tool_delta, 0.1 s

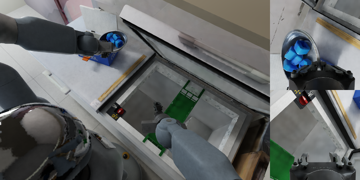R 111 742 288, -2 78 62, -8 -62 78, 56. L -152 669 637, 17 77 61, -5 63 -78, 9. Camera 883, 0 88 48, 100 0 0

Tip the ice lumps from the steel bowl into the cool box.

R500500500 L485492514500496494491
